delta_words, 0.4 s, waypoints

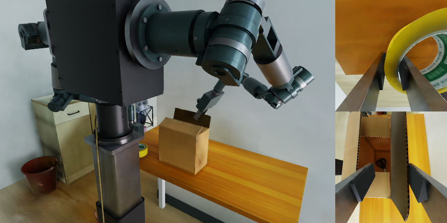R 164 410 1064, -41 86 30, 60 1 80, 50. L -205 637 1139, 0 100 -1, 79 -1 -61, 18. Base. Camera 685, 0 34 94, 100 0 0

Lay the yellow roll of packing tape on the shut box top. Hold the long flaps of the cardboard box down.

R left 9 up 2 near 17 cw 1 tipright 1 close 1 L right 0 tipaway 0 close 18 B500500500
